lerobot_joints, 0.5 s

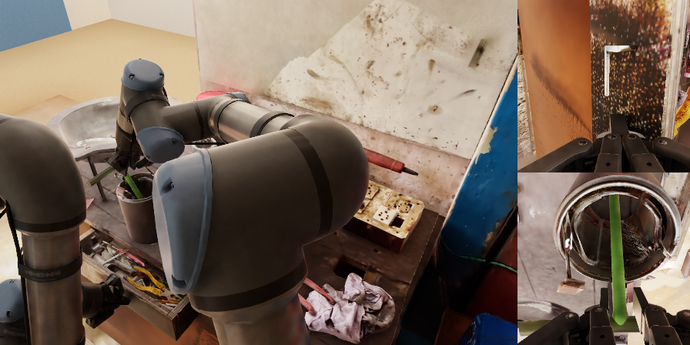R joints 117 -56 73 -131 -78 149, 634 237 199, 25 36 -90, -86 51 -3, 23. L joints 69 -41 151 -237 -97 -82, 438 245 -70, 53 -33 -78, 67 -41 62, 0. Camera -113 -105 759, 80 2 -61, 2 -100 0
{"right_j1.pos": 117.2, "right_j2.pos": -55.6, "right_j3.pos": 73.0, "right_j4.pos": -131.0, "right_j5.pos": -78.0, "right_j6.pos": 149.4, "right_grip.pos": 27, "left_j1.pos": 69.4, "left_j2.pos": -41.1, "left_j3.pos": 150.6, "left_j4.pos": -237.1, "left_j5.pos": -96.9, "left_j6.pos": -82.2, "left_grip.pos": 0}

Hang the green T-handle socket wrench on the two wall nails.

{"right_j1.pos": 117.5, "right_j2.pos": -54.0, "right_j3.pos": 72.8, "right_j4.pos": -132.7, "right_j5.pos": -78.2, "right_j6.pos": 149.7, "right_grip.pos": 26, "left_j1.pos": 68.5, "left_j2.pos": -41.8, "left_j3.pos": 147.8, "left_j4.pos": -234.8, "left_j5.pos": -96.2, "left_j6.pos": -82.9, "left_grip.pos": 0}
